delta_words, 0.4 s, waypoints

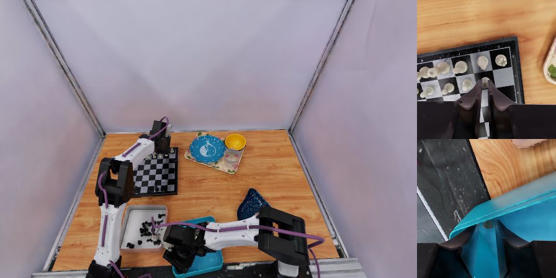R -93 859 142, -48 86 -16, 31 34 89, 24. L -217 829 659, 4 79 61, 99 3 -10, 7. Camera 886, 1 74 67, 100 -1 0

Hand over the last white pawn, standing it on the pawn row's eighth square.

R up 1 tipaway 0 L left 1 down 6 near 1 tipnear 1 close 7
